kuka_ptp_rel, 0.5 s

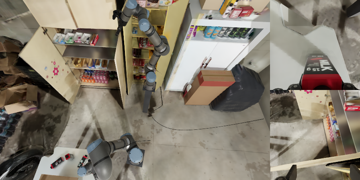R joints -72 -78 -47 -119 81 16, 376 -493 915, 46 -2 -89, -1 -100 2, 88. L joints -46 -122 -129 -19 90 145, 419 647 93, 0 0 -100, -98 19 0, 51. Camera -11 518 1725, 11 -48 -87, -98 -22 0

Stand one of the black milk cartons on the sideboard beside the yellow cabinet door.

R: PTP_REL {A1 1.75, A2 1.22, A3 -2.20, A4 0.30, A5 2.09, A6 -1.48}
L: PTP_REL {A1 0.06, A2 5.16, A3 0.41, A4 -5.87, A5 -0.09, A6 0.05}
L: GRIP(11.3)
